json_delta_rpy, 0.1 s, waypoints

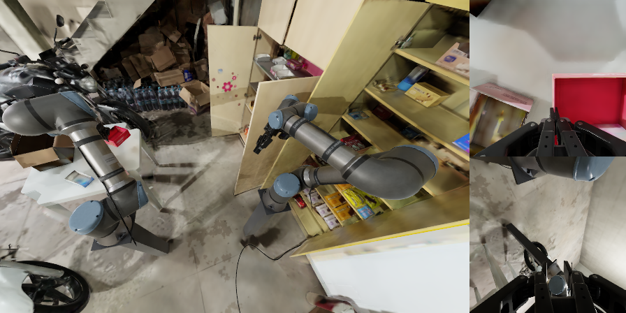R 181 -309 475, -49 61 -62, -74 8 66, 30. L 688 656 139, -1 0 -100, 87 -48 -1, 2. Camera -274 -24 1078, 57 -21 -79, -21 -97 11

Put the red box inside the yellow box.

{"right": {"position": {"x": 0.6, "y": -0.6, "z": 0.5}, "rotation": {"roll": 0.3, "pitch": 0.0, "yaw": 0.3}}, "left": {"position": {"x": -60.8, "y": 3.0, "z": 10.0}, "rotation": {"roll": -2.3, "pitch": 0.2, "yaw": 16.8}, "grip": 0.00}}
